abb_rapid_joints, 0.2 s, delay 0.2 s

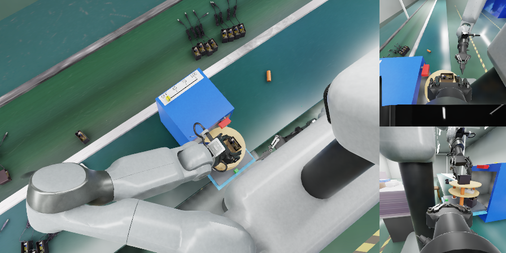R joints -102 19 -3 107 17 43 -23, 101 -86 125, 12 96 -24, 99 -13 0, 0. L joints -39 -49 110 -137 -68 18 -12, 188 -31 209, 0 -65 -76, -100 0 0, 59. Camera 89 247 1242, 22 -18 -96, -58 -81 1
T_ROB_R: MoveAbsJ [-101.9,19.1,-3.0,106.6,17.1,42.7,-23.0], vmax, fine, tool0;
T_ROB_R: g_MoveTo 0.0;
T_ROB_L: MoveAbsJ [-38.9,-49.4,110.1,-137.3,-68.3,18.1,-11.7], vmax, fine, tool0;
T_ROB_L: g_MoveTo 58.7;

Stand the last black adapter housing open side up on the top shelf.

T_ROB_L: MoveAbsJ [-47.4,-40.0,115.8,-140.7,-63.9,18.3,-3.7], vmax, fine, tool0;
T_ROB_L: g_MoveTo 59.4;
